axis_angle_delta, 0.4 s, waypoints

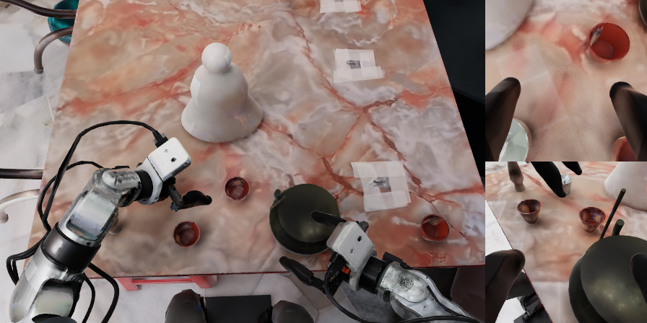R 210 -110 457, 57 73 -39, 79 -62 -1, 75. L 336 74 406, 34 -57 -75, -85 -53 2, 73. Camera 76 -11 1059, 41 -1 -91, -3 -100 0

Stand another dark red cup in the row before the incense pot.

right position: 0.2 -8.0 0.1; rotation: -0.27 0.09 -0.96 6.8; gripper: 7.5
left position: -0.9 -5.4 -0.6; rotation: 0.11 0.08 -0.99 9.6; gripper: 7.6
